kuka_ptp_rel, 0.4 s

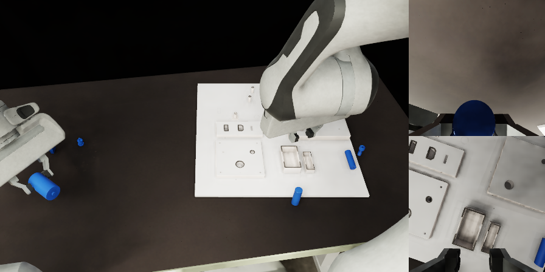R joints -3 11 1 -149 -1 159 30, 439 -266 103, 0 0 -100, 23 -97 0, 27. L joints 16 22 -1 -133 -22 119 29, 389 295 81, -43 -47 -77, 74 -68 0, 32. Camera -107 5 716, 68 -7 -73, -10 -99 0

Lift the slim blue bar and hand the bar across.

R: PTP_REL {A1 -7.05, A2 1.83, A3 -4.98, A4 -0.53, A5 3.30, A6 2.42, A7 -1.73}
R: GRIP(30.2)
L: PTP_REL {A1 0.41, A2 6.87, A3 0.28, A4 1.59, A5 0.28, A6 4.49, A7 3.20}
L: GRIP(21.9)
